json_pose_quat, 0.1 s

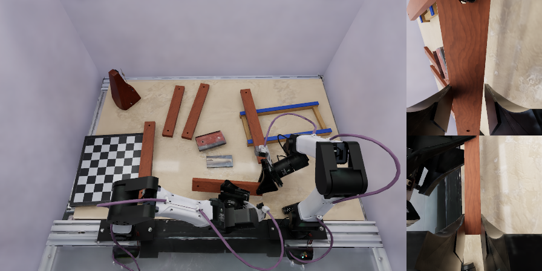R 134 -177 74, -26 86 -44, 80 -6 -60, 20. L 133 -67 81, 74 -32 -59, -61 6 -79, 46. Camera -159 -1 963, 51 2 -86, 0 -100 -3
{"right": {"position": [0.134, -0.177, 0.074], "rotation": [0.511, -0.714, -0.456, -0.143], "gripper": 0.020}, "left": {"position": [0.133, -0.067, 0.081], "rotation": [0.212, -0.557, 0.698, -0.398], "gripper": 0.046}}

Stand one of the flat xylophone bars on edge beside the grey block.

{"right": {"position": [0.132, -0.177, 0.072], "rotation": [0.513, -0.711, -0.459, -0.142], "gripper": 0.000}, "left": {"gripper": 0.001}}
